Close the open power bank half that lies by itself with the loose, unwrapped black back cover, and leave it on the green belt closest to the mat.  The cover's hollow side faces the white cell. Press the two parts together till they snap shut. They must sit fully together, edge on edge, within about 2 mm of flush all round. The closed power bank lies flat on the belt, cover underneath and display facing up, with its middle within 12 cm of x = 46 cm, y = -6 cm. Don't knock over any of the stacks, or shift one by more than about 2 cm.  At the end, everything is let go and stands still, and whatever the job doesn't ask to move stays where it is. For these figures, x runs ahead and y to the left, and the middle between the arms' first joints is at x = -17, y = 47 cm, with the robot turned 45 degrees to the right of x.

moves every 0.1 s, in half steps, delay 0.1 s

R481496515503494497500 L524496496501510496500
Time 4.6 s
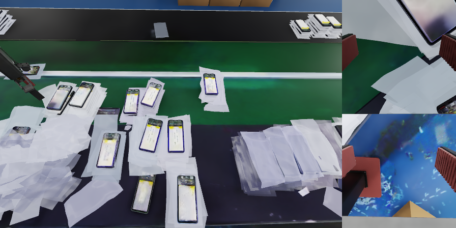C560 R533638209498600501572502431087e520606159 L358637352498600498571500429087e314609344

R464496524503488497500 L544490493503518494500
R437490547507478496500 L578484485504530490500e517468528
R417484567511470494500e494492528 L605480482506542486500e522458534
R401486579513466493500e493488532 L618486483507546485500
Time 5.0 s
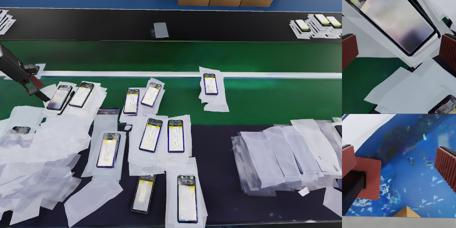C560 R520635220501600508582504443087e517607164 L374635349506600500553497415087e319605346

R399490579511462492500 L628492479507546485500
R397502581511464492500 L629506478507542485500
R396514582511468492500 L630516476506540486500
R401530577510472493500e505478517 L622528476504534487500
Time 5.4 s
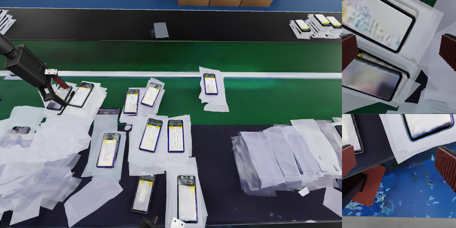C560 R498634238504598519594503466087e514605172 L401636344517599501521498402087e328601347

R411540570509474494500e486496520 L613538479504530487500
R429542556506480494500 L592536483503524492500
R440540545504486496500 L577532487503518494500
R459532529501492499500 L554522492501514496500
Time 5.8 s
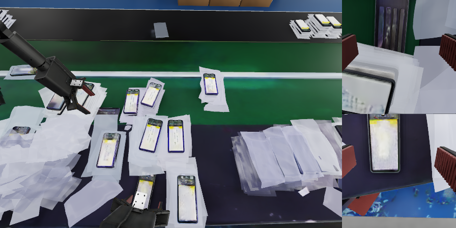C560 R482641251504596526598501482087e511604176 L422643340524597500502499400087e335601345

R474524519499496499500 L534516495501510496500
R490516507 L516508499
R500508497e510494496 L501504501
R504506496e511494494 L499502504
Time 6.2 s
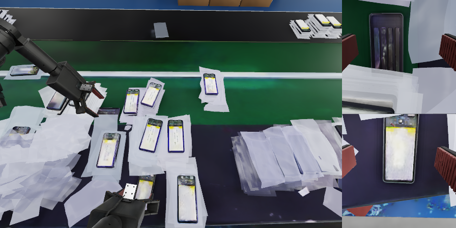C560 R477643254504596527599501485087e508605178 L427644338526596499497500400087e337601344

R507506496 L499500504
R507506496
R506506494
R503504497
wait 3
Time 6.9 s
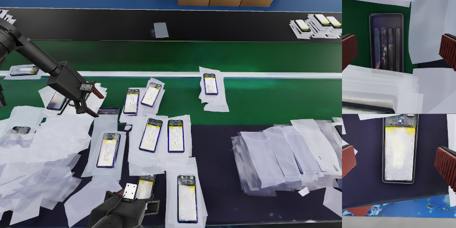C560 R478644254504596526599500485087e509605176 L427644338526596499497500400087e337601343

hold
R500522492500500500494 L508522514499498501494
R500544483500502500494 L518542527499498501494
R500562477500504500495 L515564527500500500495
R499574476 L512582521
R499568482 L504578510
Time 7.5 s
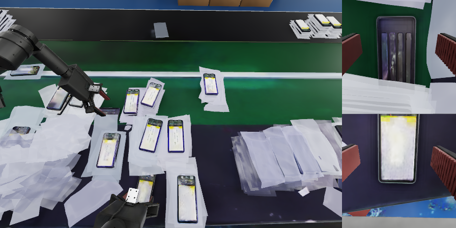C560 R478655251504596527598500482080e510608170 L431656344527596499497500400081e335603342

R499558487500502500500e510508462 L499566501
R499540493e514498478 L497544500
R501524496 L497526500
R501510499 L500510500
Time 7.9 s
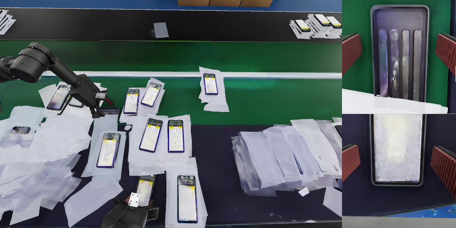C560 R478664249504596527598501482080e510610164 L431666345526596499497500400081e332606341

hold
hold
hold
R500502500500500500495 L500502497500500500494
R500504500500500500495 L500504497500500500494
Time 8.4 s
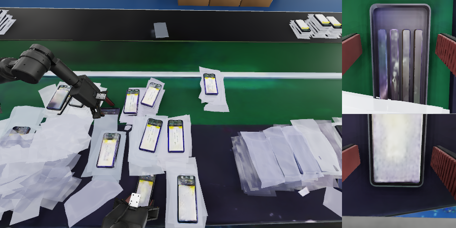C560 R478664249504596527598501482080e511611163 L431667344526597499497500400080e332607340

R500504500500500500460 L501502499500498500460
R500502500500500500460 L500500500500498500460
R500500500500500500460 L500500500500500500460
R500500500500500500460 L500500500500500500460
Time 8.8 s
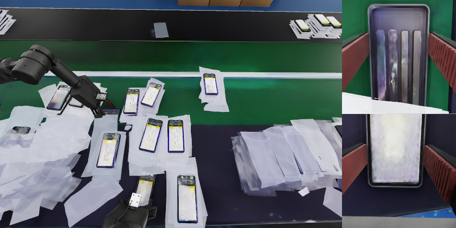C560 R478665249505596527598500481064e511611163 L431667344526596499498500400064e332607340

R500500500500500500460 L500500500500500500460
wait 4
L506500500
L513498499
L521498499
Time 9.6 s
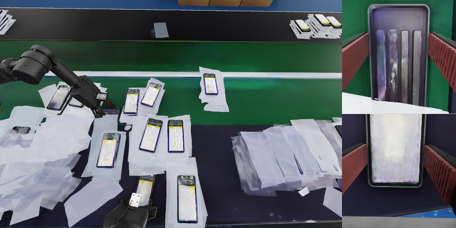C560 R478665249505596527598500481064e511611163 L432667344526597499498500400064e333607340

L528498498
L500500500
L500500500
L492504500
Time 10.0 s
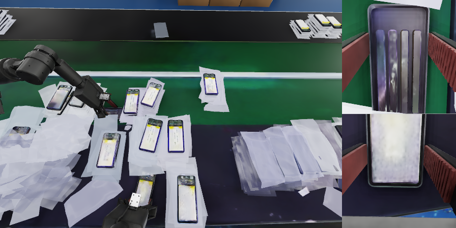C560 R478665249505596527598500482064e511611163 L434667344526596499498500400064e335606340

L492500500
L497500497
hold
hold
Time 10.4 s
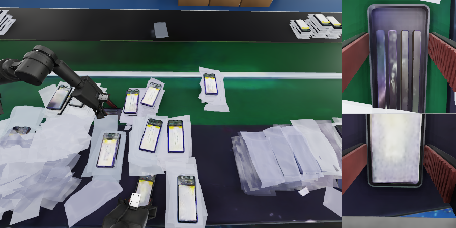C560 R478665249505596527598500482064e511611163 L433667344526596499498500400064e334606340

L500498500
L500496500
L501494501
L503496500
L504498501
L506498500
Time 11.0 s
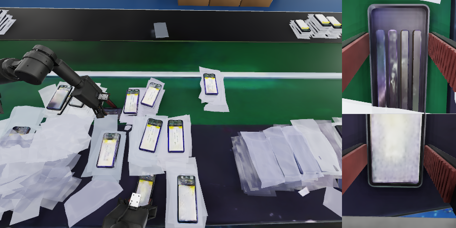C560 R478665249505596527598500482064e511611163 L433666344526596500498500400064e335606340

L506498500
L504498499
L504498499
hold
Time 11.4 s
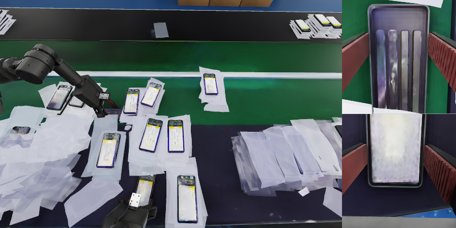C560 R478665249505596527598500482064e511611163 L434666344526596500498500400064e335606340

L506500500
L506500500
L506498500
L504498499
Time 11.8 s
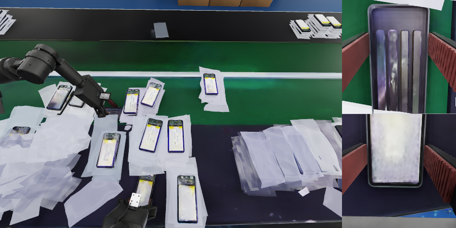C560 R478665249505596527598500482064e511611163 L435666345526597500499500400064e336605340

L504500499
L506500500
L504498499
L504498499
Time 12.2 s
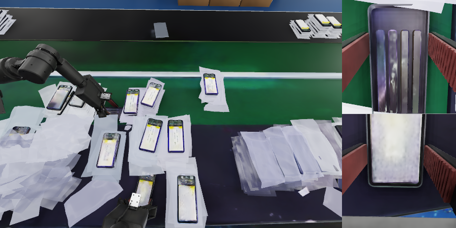C560 R478665249505596527598500482064e511611163 L436666345526597500498500400064e337605340

L504498499
L504498499
hold
hold
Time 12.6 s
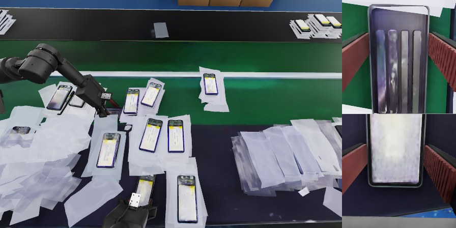C560 R478665249505596527598500482064e511610163 L436666344526597500498500400064e338605340

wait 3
R500478500500502503490 L501482501
R500454500 L500464500
R500422500500504506490 L501436499
R500394503501504507490 L501416501
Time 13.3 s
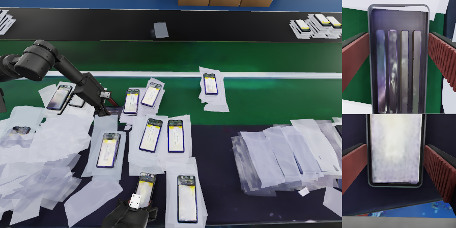C560 R478657248503597525598503479064e512608167 L436659344526597499498500400064e340602341

R506378511503506511490e525450554 L506402500
R514372520503508517490 L507394499
R531380540503514525490 L524402471500496500490
R543390556502518531490 L540414444500494500490
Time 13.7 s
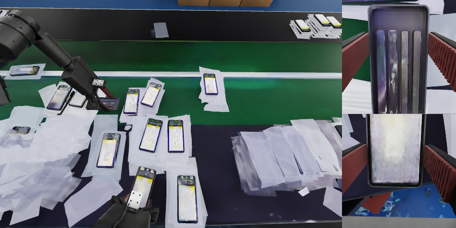C560 R481632252492596526595515473064e516598177 L438638342525597500501500400064e349595342

R551400567502522537490 L558446416501494499490
R558406574504524541490 L569474399501490499490
R558410574505528545490 L571486386500490500490
R556412574505530548490 L571488386500492500490
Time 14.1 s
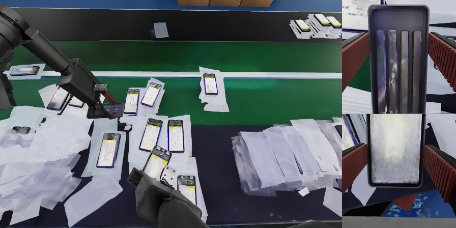C560 R492612266470590532580542458064e518589184 L451631322526597502509499400064e364589333

R542420568504530550490 L569492385501492499490
R530430560504530552490 L567496385501492499490
R521440553504530555490 L561502379500492500490
R514446548504530555490 L555504379500492500490
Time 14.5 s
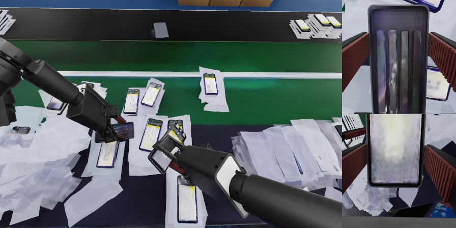C560 R500597279447573543548568444065e518585189 L464630299525597504517500401064e377585317

R507454544505530554490 L550508376500492500490
R502460540506530552490 L548510378500492500490
R500466534504530552490 L545514378500494500490e539452426
R497468531504530552490 L544518379500494500490e536442425
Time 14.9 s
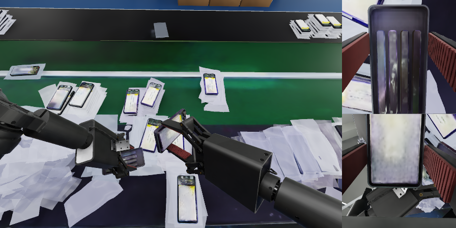C560 R501587288435547559504580440065e513591190 L475633274525597506524499403064e386579300

R494472528505528551490 L539542400503494500490
R491476525505526548490 L535560416503496500490
R491480523505522540490 L523580444
R491484517504520533490e435544508 L519590473
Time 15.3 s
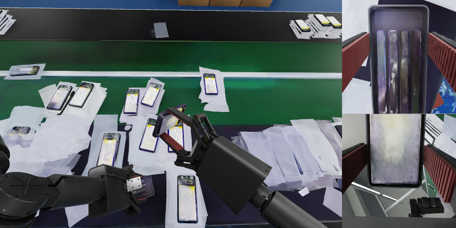C560 R500583294435523573465576445065e503602190 L482644255525597507527500404064e390572288

R494490511503514523490e449530508 L513592485
R496492510504508516490 L510588493
R499496504501504510490 L504564496
L503540503
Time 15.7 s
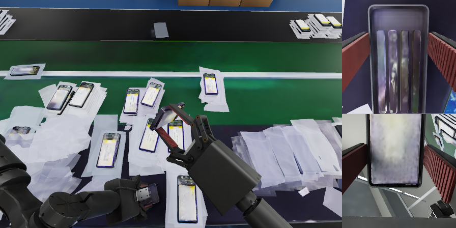C560 R499581295439514578451571449065e495607190 L484662253525597507527500404064e391570284

L501520501
L501510501
hold
hold
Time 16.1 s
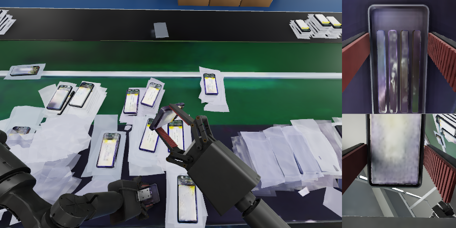C560 R499581295439514578451571449065e495607190 L484665253525597507527500404064e391569283

hold
hold
L500500500500498500516
L500500500500498500516
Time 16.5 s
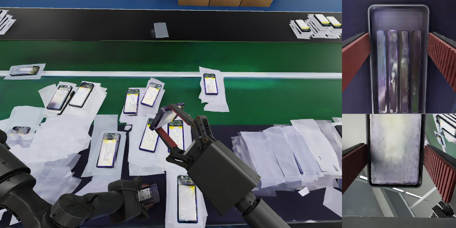C560 R499581295439513578451571449065e495607190 L484665253525597508527501404064e391569283

L500498500500500500515
L500500500500500500507
hold
hold
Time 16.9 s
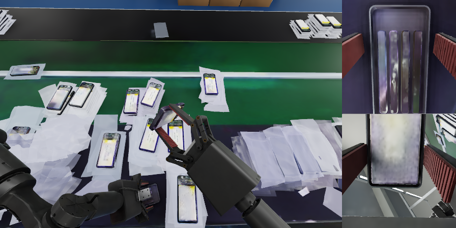C560 R499581295439513578451571449065e495607190 L484665253525597508528501404078e391568284

hold
L496478499499498499500
L492456497
L486422500496496499500
L479398501492492497500
L477386517485484493508
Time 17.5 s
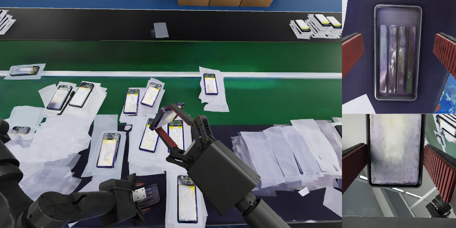C560 R499581295439513578451571449065e495607190 L481651252526597505532496405078e391563295

L474380528477478491508e482454619
L470388549469470488507e463472637
L468394562463464485500
L468406570463460485500
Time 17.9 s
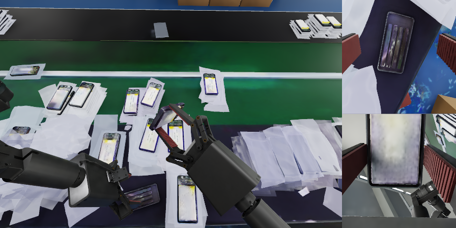C560 R499581295439513578451571449065e495607190 L475627259534593490552473419083e384558319

L469414572463460485500
L469416575462460484500
L469416572462458484500
L479424570461458485500e417544570
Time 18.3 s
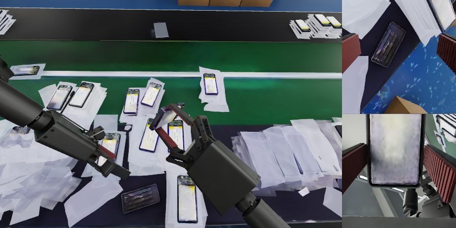C560 R499581295439513578451571449065e495607190 L468609273549584478569447450083e368563341

L486426569462460484500e420548556
L503432567461458485500
L516438562461460485500
L533444560463460485500
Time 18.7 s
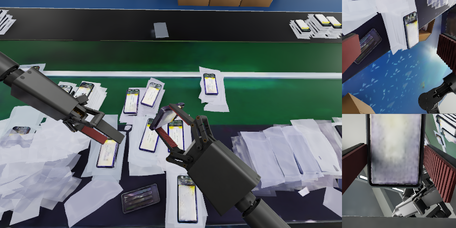C560 R499581295439513578451571449065e495607190 L469594286566570472571430491083e354571351

L543448559463458485500
L553454554463460485500
L560462550466464485500
L553470540472470488500e507538479
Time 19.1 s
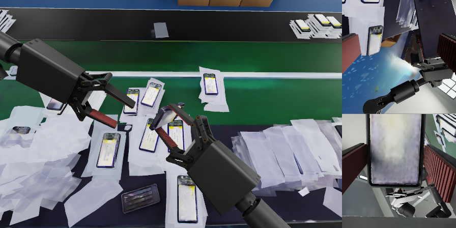C560 R499581295439513578451571449065e495607190 L480583298580555477560426532083e349577352

L543474533477474491500e514536475
L531482520483482494500
L522490512487490496500
L511496506494494497500
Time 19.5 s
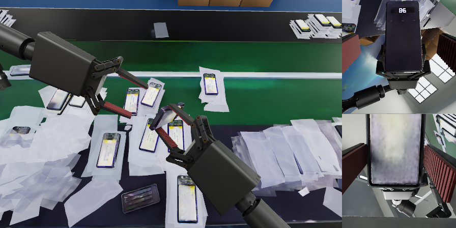C560 R499581295439513578451571449065e495607190 L487579303586548482550429550083e351583349

Le506510492
hold
hold
hold
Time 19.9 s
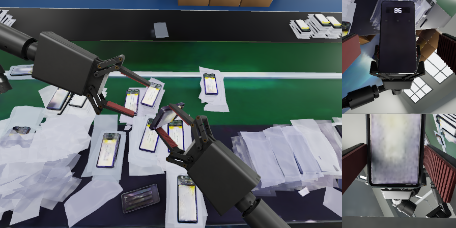C560 R499581295439513578451571449065e495607190 L488579303587547483549429551083e351584347

hold
L517510497
L534520495
L548530492
L557536489e534520461
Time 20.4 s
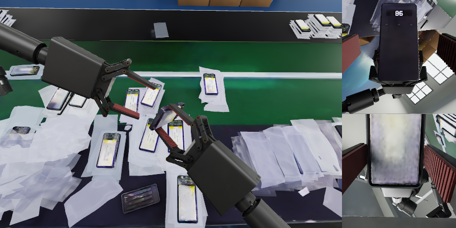C560 R499581295439513578451571449065e495607190 L493583303586547483549429551083e354585345

L551530489e534520461
L543524486
L530516490
L518510493
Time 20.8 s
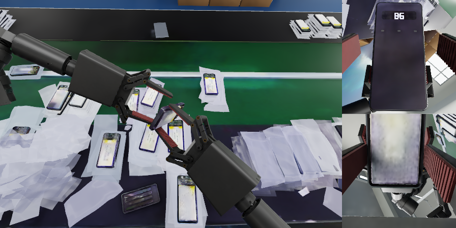C560 R499581295439513578451571449065e495607190 L502588301586548483549429551083e359588340

L509504497
hold
hold
hold
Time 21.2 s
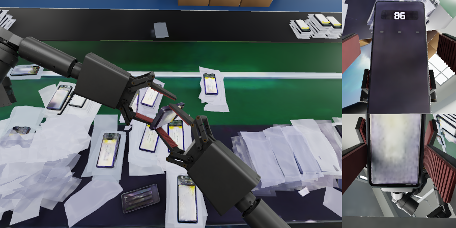C560 R499581295439513578451571449065e495607190 L503589301586548483549429551083e360588339

L503498497500500500490
L504496496500500500490
L501498496500500500460
L500500497500500500460
